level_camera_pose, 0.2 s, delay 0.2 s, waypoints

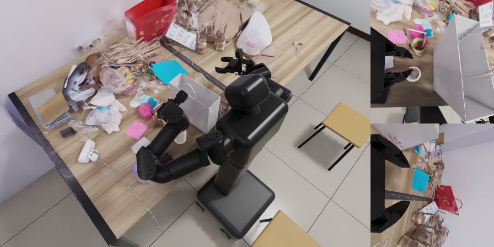R 208 1058 1160, -84 28 46, 48 1 88, 94. L -65 1064 720, 8 92 37, 75 19 -63, 30. Camera 1270, 0 84 54, 100 0 0
R552765540416528546548501588094 L484766430508592537575519437030

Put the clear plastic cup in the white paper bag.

L497772423502600508553506415030
